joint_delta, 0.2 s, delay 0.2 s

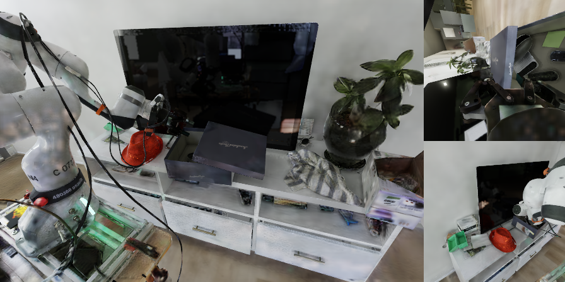R joints 80 61 -66 -138 -31 159 45, 512 -94 209, 28 -85 -44, -7 44 -89, 68. Camera -167 -636 695, 71 45 -54, 50 -86 -6

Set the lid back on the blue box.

R452571546544515520541501
